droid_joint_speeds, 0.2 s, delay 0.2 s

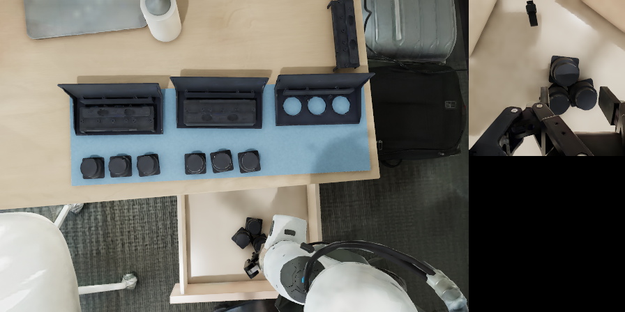R joints 22 58 -12 -134 -47 198 42, 350 126 -136, -2 5 -100, -35 93 5, 56. Camera 525 199 793, 6 -6 -100, -24 -97 4

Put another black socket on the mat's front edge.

[0.24, 0.41, -0.03, 0.27, 0.39, 0.09, 0.07, 0.36]
